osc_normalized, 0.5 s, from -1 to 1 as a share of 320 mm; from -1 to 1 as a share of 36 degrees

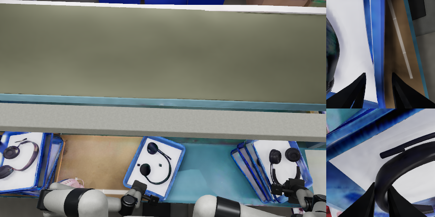R 194 -600 160, 31 3 -95, 95 -8 30, 16. L 182 81 25, 23 -8 -97, -90 37 -24, 35. Camera 61 -23 1298, 42 -1 -91, 2 -100 1

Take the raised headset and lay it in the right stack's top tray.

[-0.001, 0.000, 0.000, 0.002, 0.004, 0.001, 1.00, 0.001, 0.001, -0.001, 0.007, -0.006, -0.003, 0.27]
